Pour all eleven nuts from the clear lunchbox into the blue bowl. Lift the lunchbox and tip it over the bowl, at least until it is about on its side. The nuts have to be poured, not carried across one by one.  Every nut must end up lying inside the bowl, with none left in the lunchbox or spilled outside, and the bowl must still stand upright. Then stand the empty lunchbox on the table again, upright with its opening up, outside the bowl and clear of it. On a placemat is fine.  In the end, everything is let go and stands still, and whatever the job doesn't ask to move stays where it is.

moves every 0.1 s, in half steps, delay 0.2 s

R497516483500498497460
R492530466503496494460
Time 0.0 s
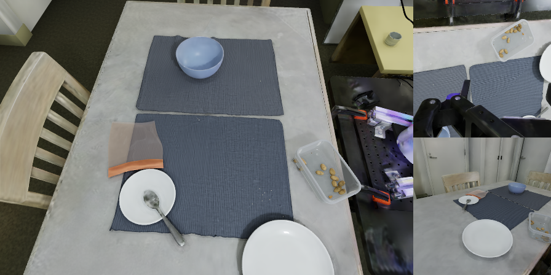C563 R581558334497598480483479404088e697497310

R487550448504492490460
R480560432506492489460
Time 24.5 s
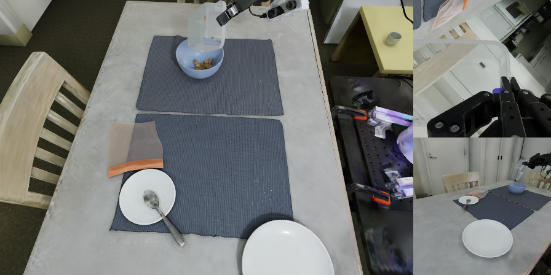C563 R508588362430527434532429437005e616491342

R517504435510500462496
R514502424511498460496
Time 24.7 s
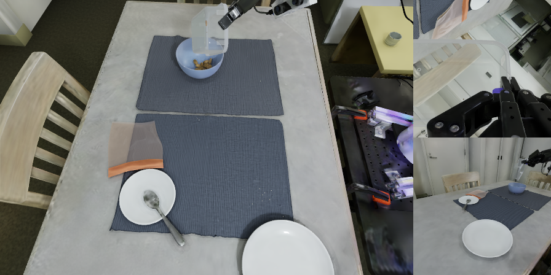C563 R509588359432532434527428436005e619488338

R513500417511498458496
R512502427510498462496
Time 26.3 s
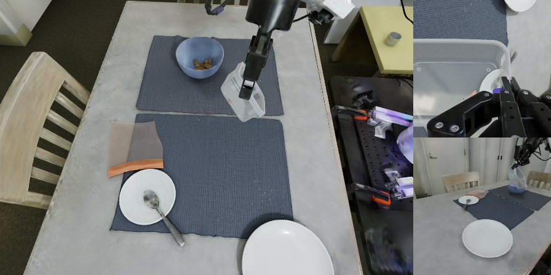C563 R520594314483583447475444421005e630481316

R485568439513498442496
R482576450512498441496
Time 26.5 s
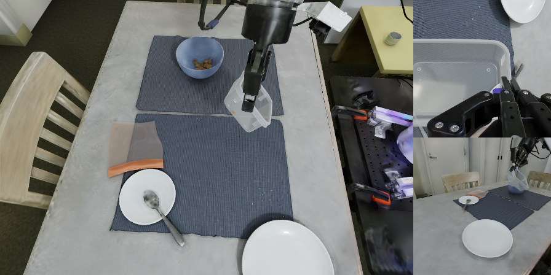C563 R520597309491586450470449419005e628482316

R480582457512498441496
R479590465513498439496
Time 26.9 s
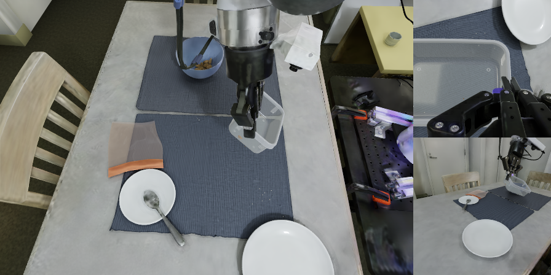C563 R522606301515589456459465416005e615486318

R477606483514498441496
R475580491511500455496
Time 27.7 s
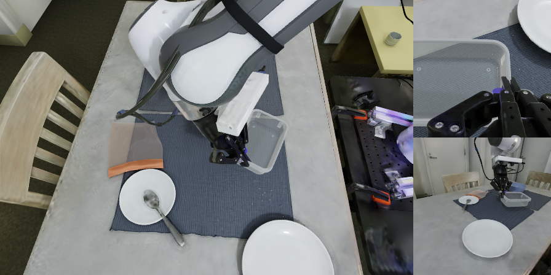C563 R523631295554576465451495413005e585508321

R487550507506498492496
R489540506506500492496
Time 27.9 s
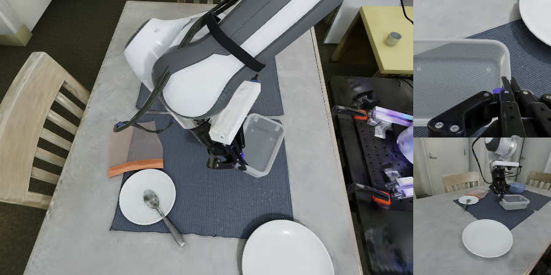C563 R523635295556575465451496413005e581512321

R489534506506500494496
R487532504506500494496
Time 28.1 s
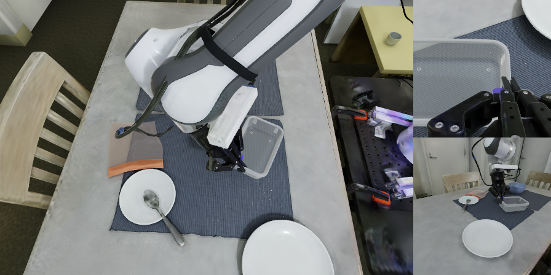C563 R523637295557575465451497413005e580514321

R487534504504498496496
R487536504506498497496
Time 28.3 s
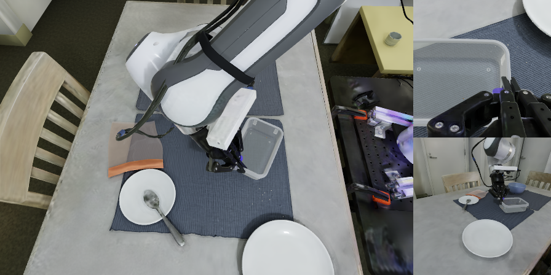C563 R523639295557574465451497413005e579515321

R487538504506498497496
R486532506506498497496
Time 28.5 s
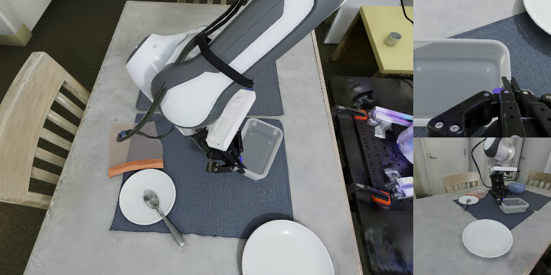C563 R523640295558574465451497413005e579516321

R486528506506498497496
R486522506
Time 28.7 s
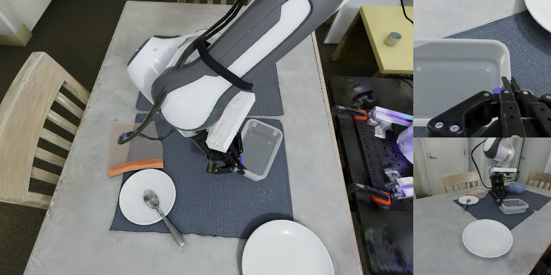C563 R523641295558574465451497413005e578517321

R486520506
R486518506
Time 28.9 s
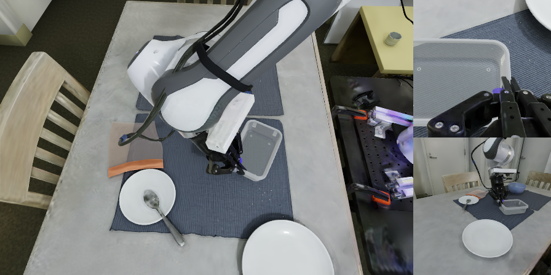C563 R523641295558574465451497413005e578517321

R489518506
R490518504
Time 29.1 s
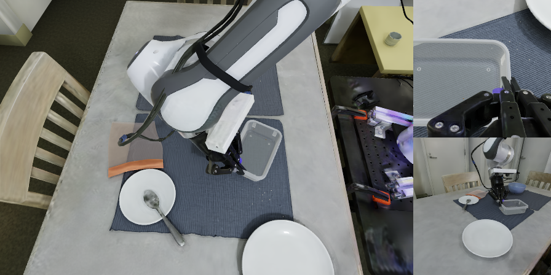C563 R522642295558574466451498413005e578517321

R493512501
R497506500
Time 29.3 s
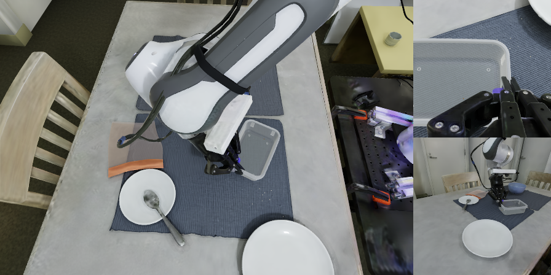C563 R521643296558575467451499413005e577518321

R499504501
R501504501
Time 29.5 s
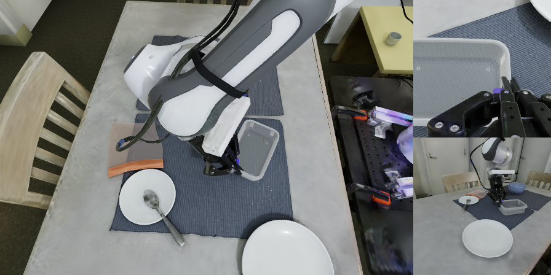C563 R521643296558574468452500412005e577519321

R501504501
R501504501
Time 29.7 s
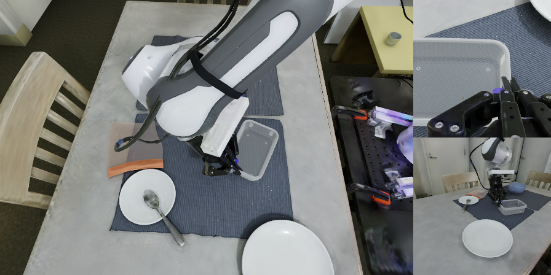C563 R521643296559574468452500412005e576520321

R501504501
R501504501
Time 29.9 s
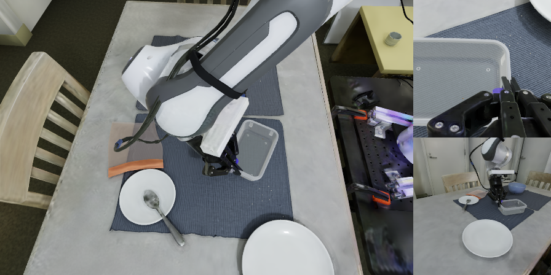C563 R521643296559574468452500412005e576520321

R501504501
R501504501
R501504501
R501504501
R501502501500500500540
R501502501500500500540
R499490504500500500540
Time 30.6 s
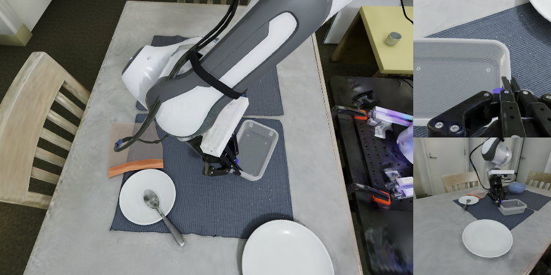C563 R521643296559574468452500412005e576520321

R490472501499502501540
R479442504500500503540
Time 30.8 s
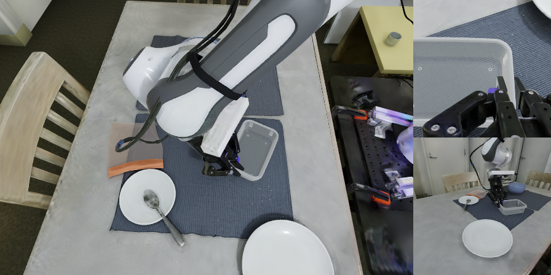C563 R521645296560574468452501412019e576520321

R473418507500500503540
R469386511499500501540
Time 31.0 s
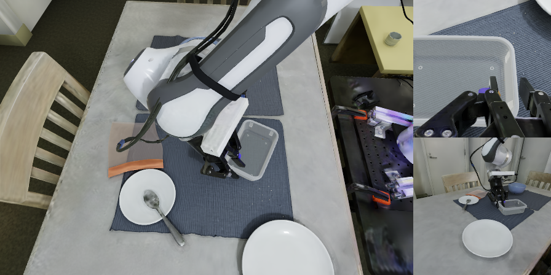C563 R521645297559574468451501413036e576521321

R466364517500500500539
R472368517499500499531
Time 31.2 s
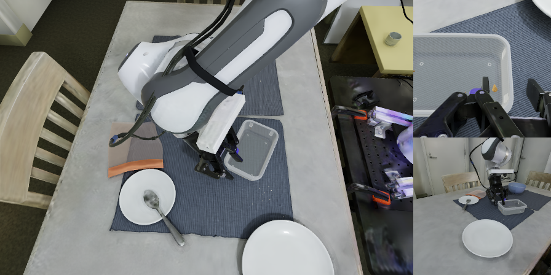C563 R518642297559574468451500413053e576520321

R477382514499500499522
R490416507497500500513
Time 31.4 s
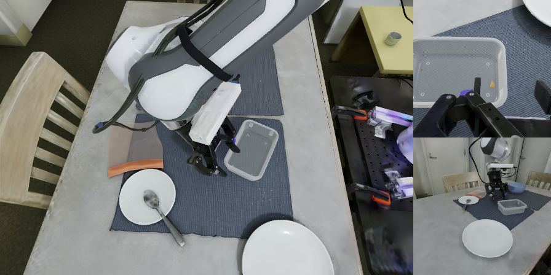C563 R514632299558575468451501413075e577519321

R500446503499500499505
R507464499
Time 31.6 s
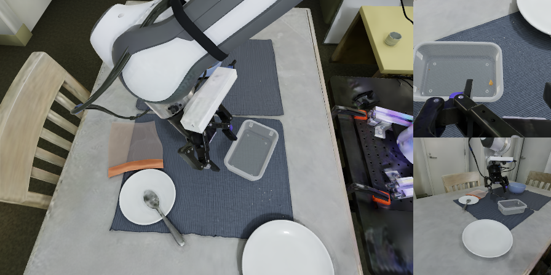C563 R512626300558575468452500413089e578518321

R510470499
R510472499
